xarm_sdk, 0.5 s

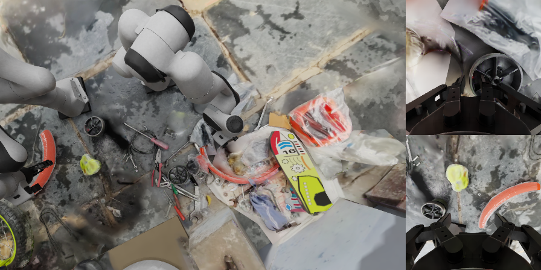R 333 -310 264, -22 -6 -97, 26 -97 0, 85. L 397 524 39, -1 0 -100, -89 -46 0, 30. Camera 467 375 1170, -8 2 -100, 29 96 0
right.set_servo_cartesian([333.4, -309.7, 263.8, -179.9, 12.9, 15.0])
right.set_gripper_position(849)
left.set_servo_cartesian([397.0, 524.2, 38.9, 179.8, 0.3, -62.4])
left.set_gripper_position(298)

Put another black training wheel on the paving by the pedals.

right.set_servo_cartesian([333.4, -309.9, 263.8, -179.9, 12.9, 15.0])
right.set_gripper_position(850)
left.set_servo_cartesian([400.1, 525.7, 34.4, 180.0, 0.3, -62.8])
left.set_gripper_position(0)
